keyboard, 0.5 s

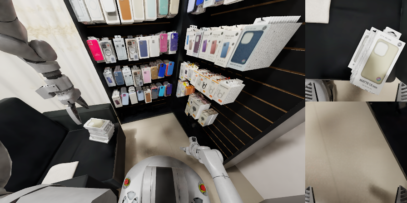R 280 851 364, 3 88 47, 100 1 -8, 119. L -435 369 365, 0 100 0, -24 0 97, 119. Base. Head 4 38. Camera 683, -3 62 79, 100 5 0

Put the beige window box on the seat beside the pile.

L> a13 f60 w40 e16 x17
